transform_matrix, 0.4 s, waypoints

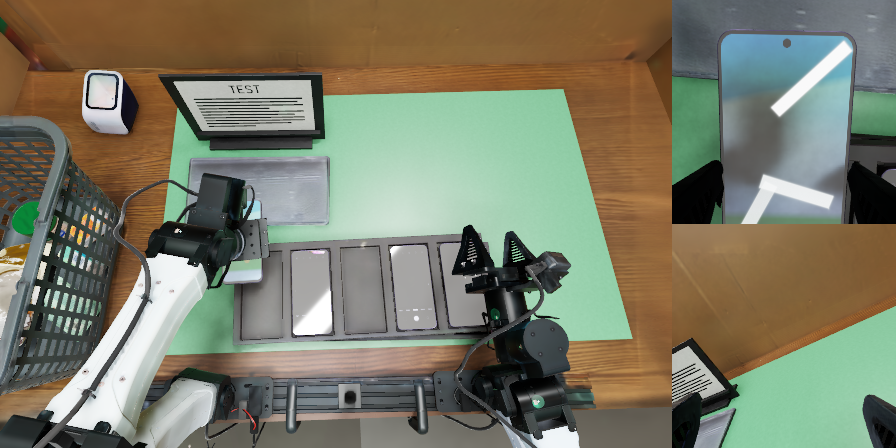R 246 -230 193, 100 4 0, 3 -88 -48, 95. L 280 204 108, 34 3 -94, 4 -100 -1, 75. Camera 66 32 791, 33 -1 -94, -3 -100 0
right matrix: 0.015 0.035 0.999 0.246 -0.476 -0.879 0.038 -0.230 0.879 -0.476 0.004 0.193; gripper: 0.095
left matrix: 0.938 0.044 0.344 0.280 0.037 -0.999 0.026 0.204 0.345 -0.012 -0.939 0.108; gripper: 0.075

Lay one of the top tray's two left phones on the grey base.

right matrix: 0.014 0.035 0.999 0.246 -0.476 -0.879 0.038 -0.230 0.879 -0.476 0.004 0.193
left matrix: 0.943 -0.009 0.334 0.387 -0.013 -1.000 0.009 0.239 0.334 -0.013 -0.943 0.100; gripper: 0.064
